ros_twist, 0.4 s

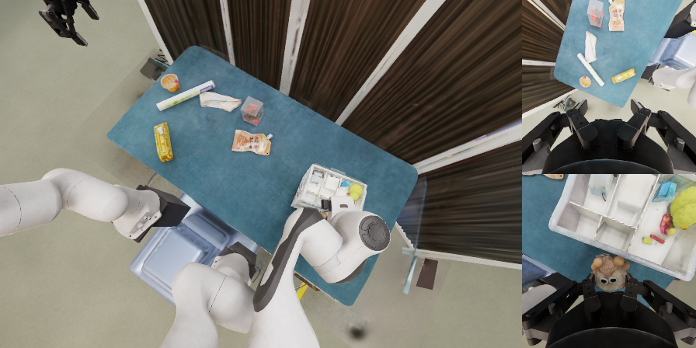R 347 -429 219, 3 5 -100, 55 -84 -2, 51. L 394 441 517, 0 0 -100, -90 -43 0, 85. Camera 220 -248 976, 20 14 -97, 56 -83 0

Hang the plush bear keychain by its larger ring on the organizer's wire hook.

right_twist: {linear: {x: -0.006, y: -0.002, z: -0.022}, angular: {x: 0.00, y: 0.00, z: 0.00}}
right_gripper: {position: 0.011}
left_twist: {linear: {x: 0.000, y: 0.000, z: 0.000}, angular: {x: 0.00, y: 0.00, z: 0.00}}
left_gripper: {position: 0.085}
